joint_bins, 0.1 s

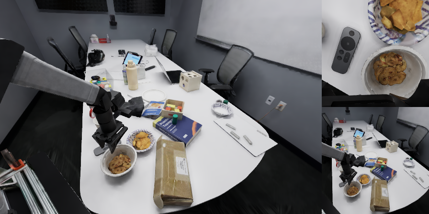R joints 13 113 69 -41 0 4, 308 78 113, 8 3 -100, 16 -99 -1, 52. Camera 163 -281 580, 67 45 -59, 58 -82 4

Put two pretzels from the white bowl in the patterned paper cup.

122 127 121 133 128 130 179
